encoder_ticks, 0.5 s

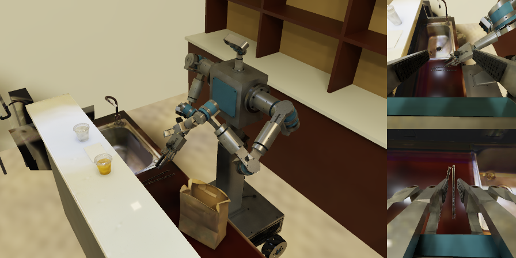R joints 118 -94 -131 -104 -14 90 36, 466 -82 76, 73 3 -68, 6 -100 1, 21. L joints -149 -76 133 -102 -83 86 23, 430 28 356, -5 -74 -67, -100 8 0, 92. Torso joints 28. Base. Camera 1170 1314 1393, -46 -68 -56, -83 56 0
3389,980,560,863,1891,3074,2452,21,349,1182,3556,892,1106,3027,2310,92,28,0,0,2048

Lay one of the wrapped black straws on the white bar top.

3389,993,560,897,1896,3033,2467,21,349,1182,3556,892,1106,3027,2310,92,28,0,0,2048
